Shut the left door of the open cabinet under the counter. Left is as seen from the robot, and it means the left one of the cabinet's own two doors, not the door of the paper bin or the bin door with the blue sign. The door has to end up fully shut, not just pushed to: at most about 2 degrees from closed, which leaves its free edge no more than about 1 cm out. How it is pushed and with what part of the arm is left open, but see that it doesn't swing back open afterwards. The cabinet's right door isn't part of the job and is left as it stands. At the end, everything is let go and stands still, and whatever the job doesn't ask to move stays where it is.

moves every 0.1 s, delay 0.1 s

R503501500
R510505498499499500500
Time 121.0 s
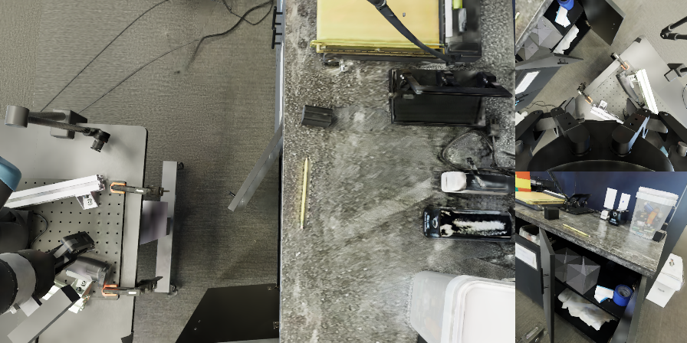C584 R422670229501600501426501432085

R522511497498497499500
R533519496498495498500
R544526498497494498500
R551535501497493498500
R558543506496492498500
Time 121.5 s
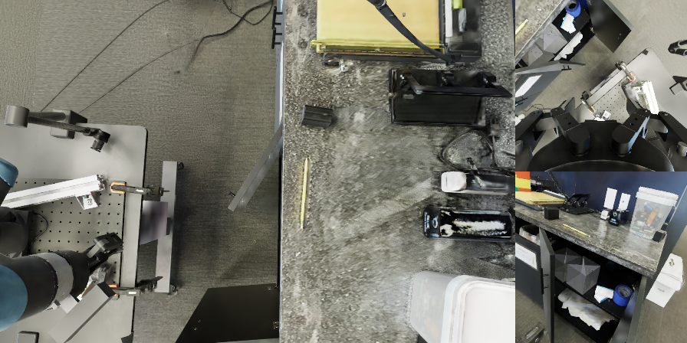C584 R438678227504600497431501427085

R561550512496491497500
R563558519496491496500
R561564526496490496500
R557571533496490496500
R551575540496490496500
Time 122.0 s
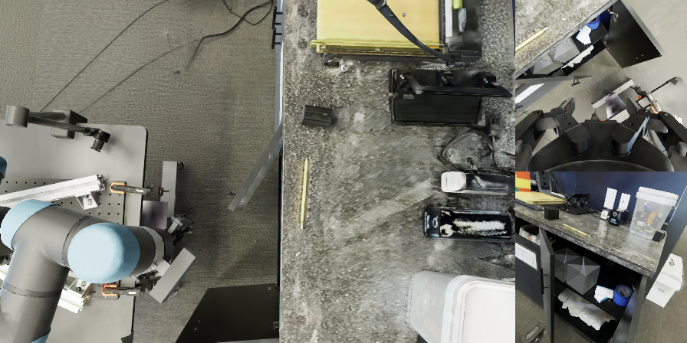C584 R467704236512599492443500418085

R544577545496490495500
R535578549497490495500
R525578551497490495500
R517576551498491496500
R509571548498492496500
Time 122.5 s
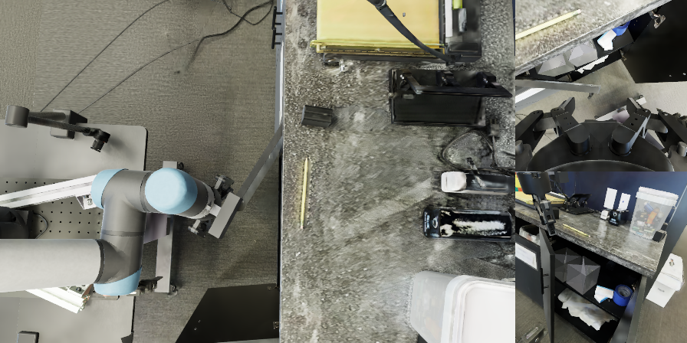C584 R484737257523597489456500410085

R502564544498493497500
R497555538498494497500
R494545532499495498500
R494534524499496498500
R494522515
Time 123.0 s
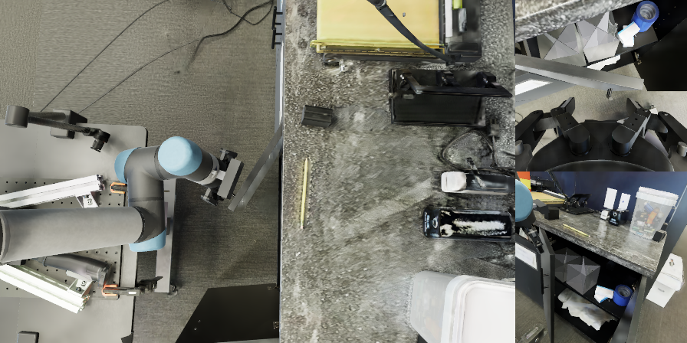C584 R485759273529595489464501407085

R494512506
R495505501
R496503501
R496503501
R496503500
R497503500
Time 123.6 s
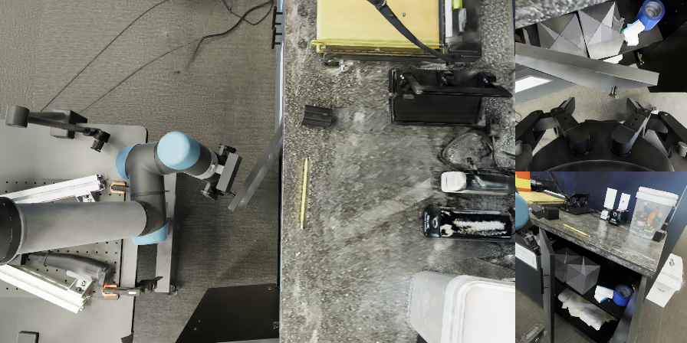C584 R485762275530595489465500406085

R498502500
R498502500
hold
hold
hold
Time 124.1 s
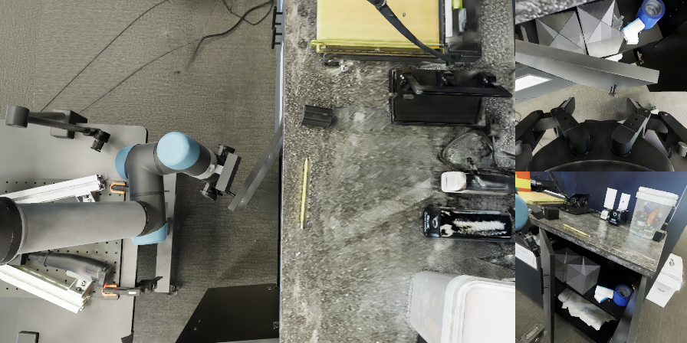C584 R484762275529595489465500406085

hold
R505501497500499499500
R510501494500498498500
R514501491499497498500
R515501490499497498500
R512500492
R512500492500498498500
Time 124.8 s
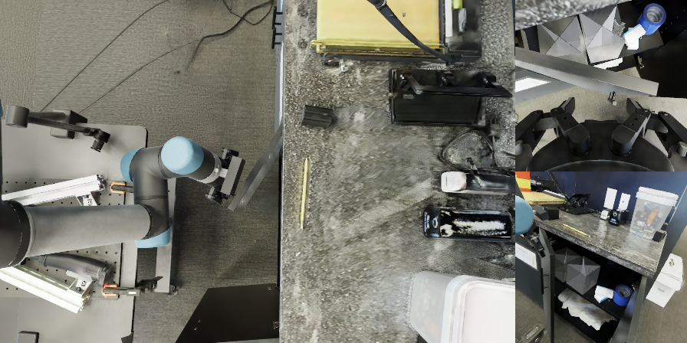C584 R488763272531594489469500405085

R513499492500497497500
R514499491499496497500
R515498491499496497500
R516499491499496497500
R515499491500496497500
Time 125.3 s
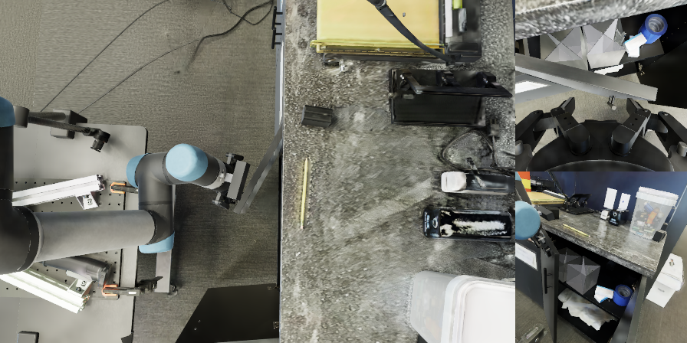C584 R493763269536593490474500403085

R515499492500496497500
R516498492500495497500
R516499492499496496500
R516499492499496496500
R516499492499496495500
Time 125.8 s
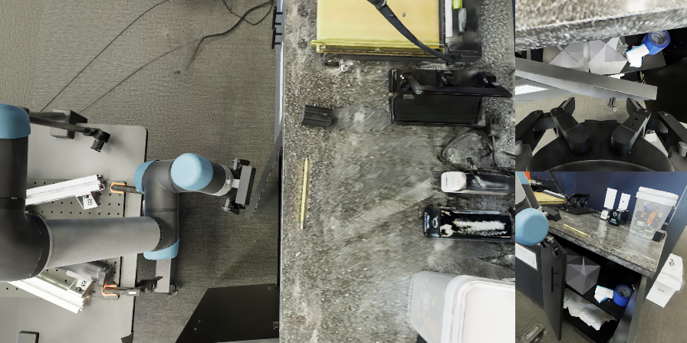C584 R499764266540591492481500402085

R516498493500496496500
R516499493500496495500
R517499494500496494500
R516499494499496494500
R516498494499496494500
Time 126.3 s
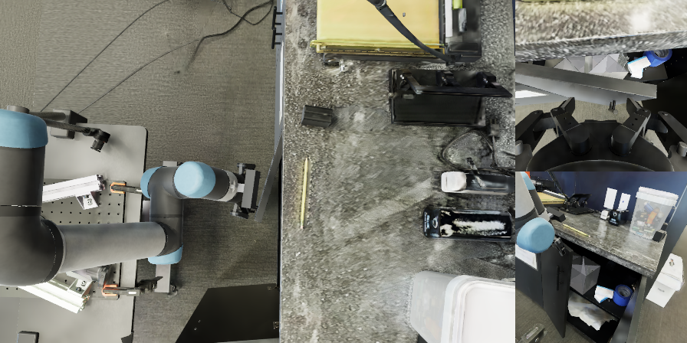C584 R505764264548588494488500401085

R517499494499496494500
R516499494500496494500
R515499495500496494500
R514499495500496493500
R515499496500497493500
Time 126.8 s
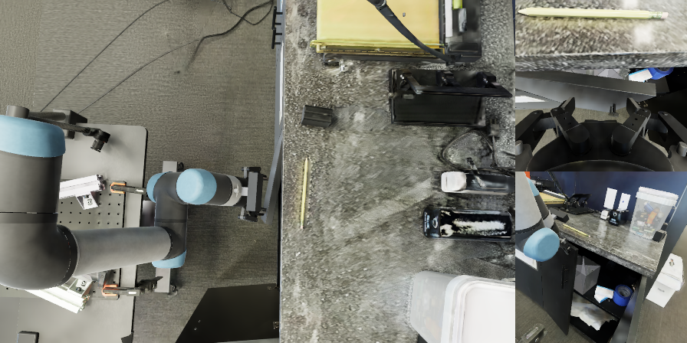C584 R511764262556583497495500400085

R513499496500497494500
R512498497500498495500
R510499497500498495500
R510499497500498495500
R509499497500498495500
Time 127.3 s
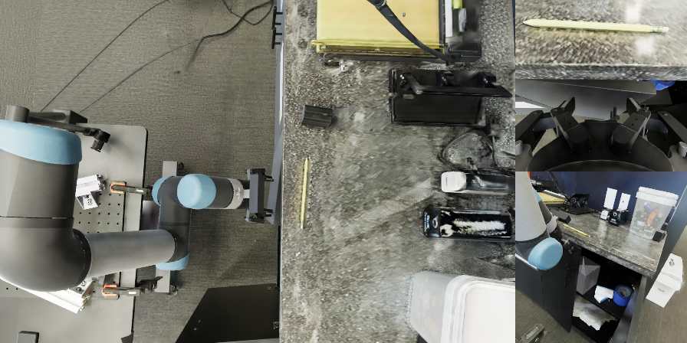C584 R515764261562578499498500400085

R509498497500498496500
R508498497500499496500
R507499497500499497500
R507499497500499497500
R507499498500499497500
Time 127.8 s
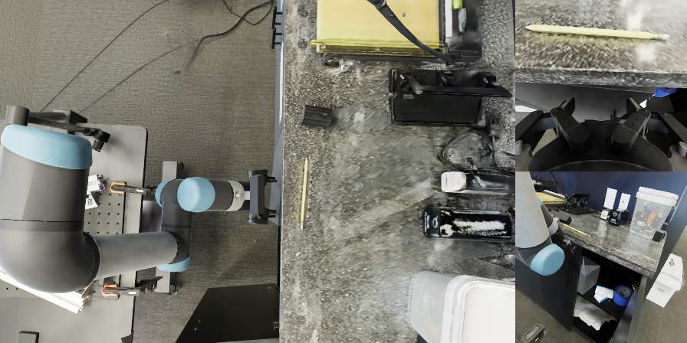C584 R518764261566575501501500400085

R507498498500499496500
R506499498500499497500
R505498498500499497500
R505499498
R505499498500499497500
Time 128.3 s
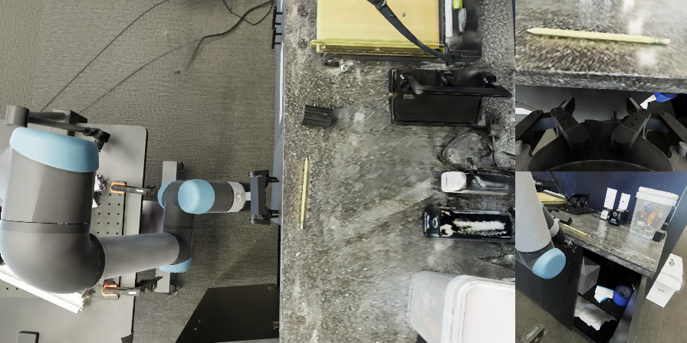C584 R519764261569572502503500400085

R505499497
R505499497500499497500
R505498498
R505499498500499497500
R505498498
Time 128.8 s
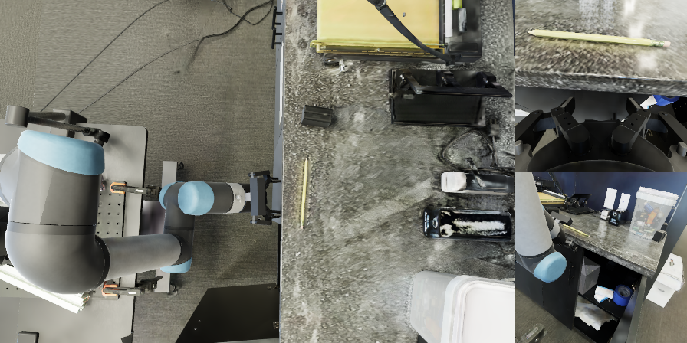C584 R520764261571571503504500400085

R505499498500499497500
R506498498
R505499498
R504498498
R502498498
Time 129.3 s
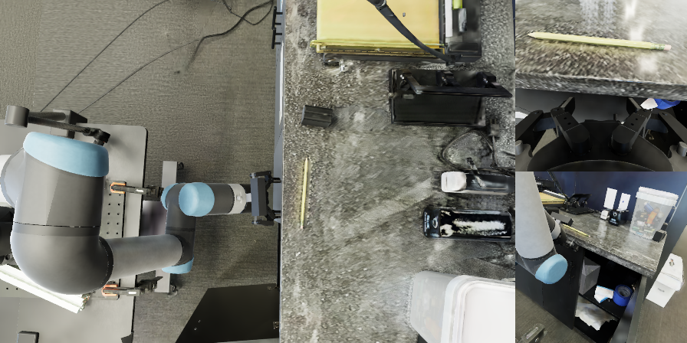C584 R522764261572569503505500400085

R502498498
R502498498
R502498499
R502498499
R502498499
R501498499
R495493499
R489488499
R477476499
R469468500
R463459500
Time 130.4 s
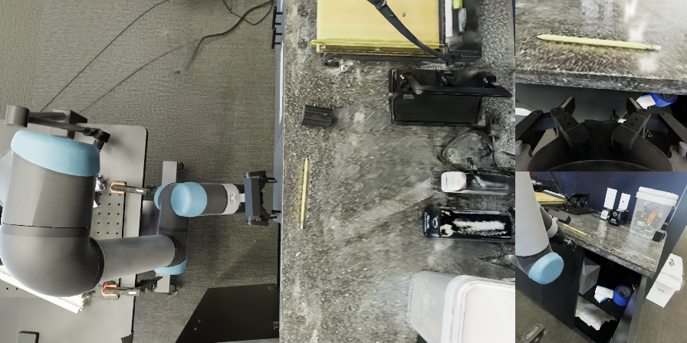C584 R515758260572569503505500400085

R463457500
R471463499
R478471500
R490485500
R495492500
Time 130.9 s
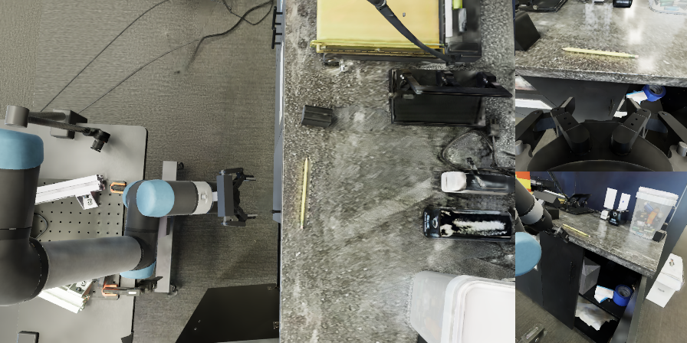C584 R503745261573569503505500400085

hold
hold
hold
hold
hold
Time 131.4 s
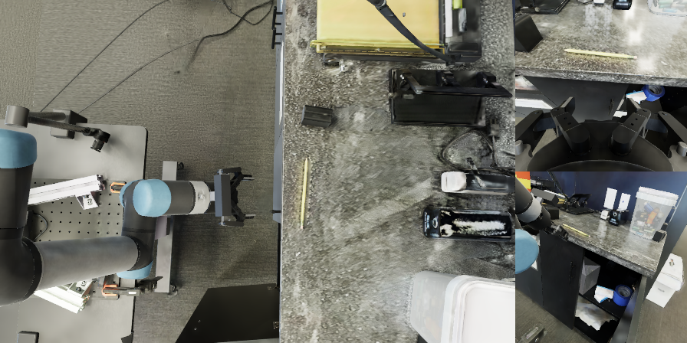C584 R502744261573569503505500400085

hold
hold
hold
hold
hold
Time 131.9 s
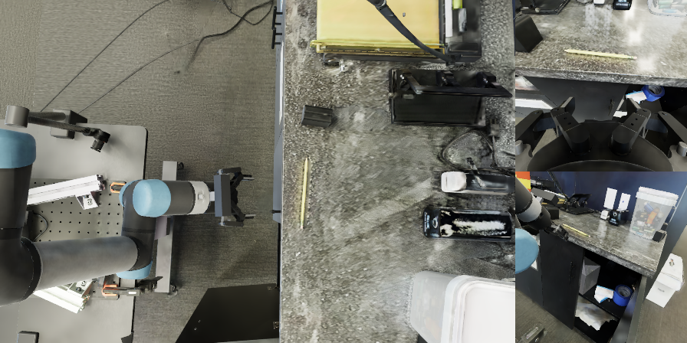C584 R502744261573569503505500400085

hold
hold
hold
hold
hold
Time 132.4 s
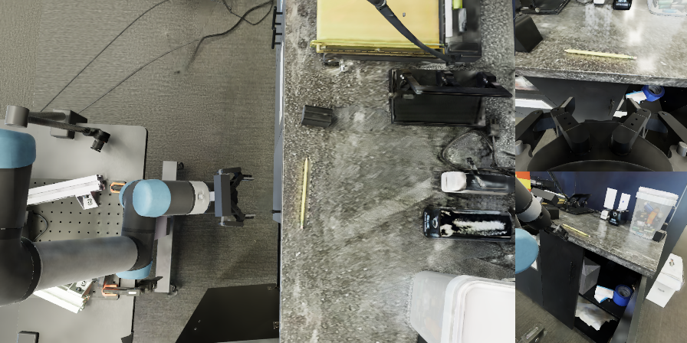C584 R502744261573569503505500400085

done
